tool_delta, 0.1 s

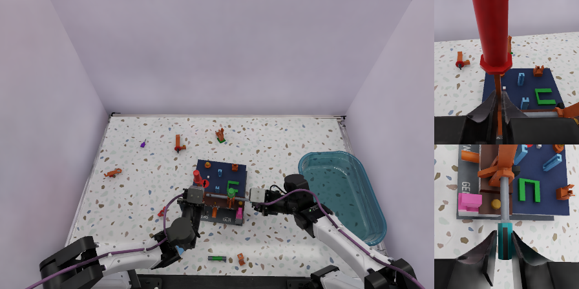R 123 874 358, -79 52 33, 14 -37 92, 17. L -66 799 375, 15 -1 99, 99 -1 -15, 5. Camera 996, -1 83 56, 100 1 0

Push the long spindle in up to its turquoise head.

R501499499500500501483 L498500501500500500495
